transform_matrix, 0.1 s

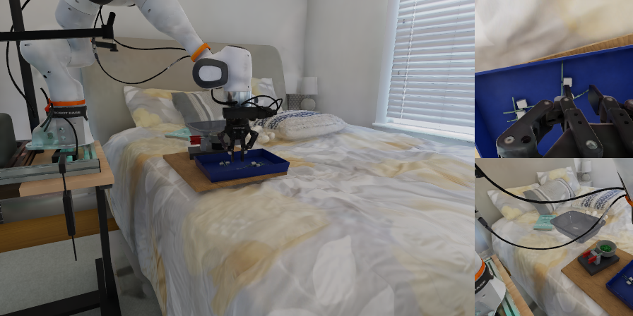R 521 -389 85, 0 0 -100, -98 18 0, 29. Camera 164 -1309 344, 35 90 -25, 93 -36 0
matrix: -0.177 -0.984 -0.001 0.521 -0.984 0.177 0.001 -0.389 -0.001 0.001 -1.000 0.085; gripper: 0.029

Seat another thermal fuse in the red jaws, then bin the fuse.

matrix: -0.167 -0.986 0.017 0.526 -0.986 0.167 0.019 -0.389 -0.021 -0.013 -1.000 0.083; gripper: 0.028
